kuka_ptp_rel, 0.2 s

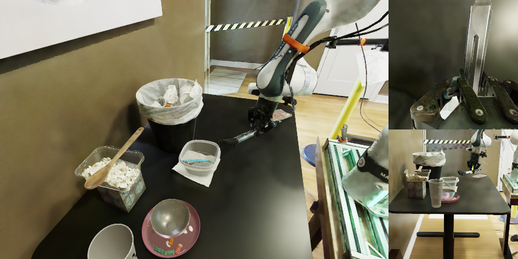R joints -40 6 20 -158 34 170 -108, 376 -146 121, 17 9 -98, -80 59 -8, 29. Camera 345 556 642, 33 -73 -60, -92 -38 -4

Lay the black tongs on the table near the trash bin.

PTP_REL {A1 -1.54, A2 4.35, A3 -2.27, A4 2.57, A5 -1.64, A6 0.29, A7 -0.38}
GRIP(0.0)
